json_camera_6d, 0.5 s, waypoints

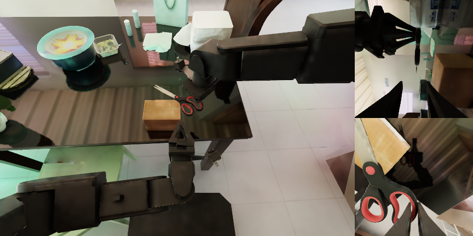R 70 -62 524, -1 50 86, 70 -61 36, 9. L 10 30 474, -1 -87 48, 0 48 87, 35. Base. Camera 577, 0 -50 -87
{"right": {"position": [0.070, -0.062, 0.524], "rotation": [-0.711, -0.610, 0.349, 0.703, -0.613, 0.361], "gripper": 0.009}, "left": {"position": [0.010, 0.030, 0.474], "rotation": [1.000, -0.006, 0.007, -0.004, 0.484, 0.875], "gripper": 0.035}, "base": [0.000, 0.000, 0.000]}

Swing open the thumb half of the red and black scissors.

{"right": {"position": [0.055, -0.060, 0.523], "rotation": [-0.772, -0.549, 0.321, 0.636, -0.666, 0.391], "gripper": 0.000}, "left": {"position": [0.015, 0.036, 0.477], "rotation": [1.000, -0.012, 0.002, 0.004, 0.505, 0.863], "gripper": 0.036}, "base": [0.000, 0.000, 0.000]}
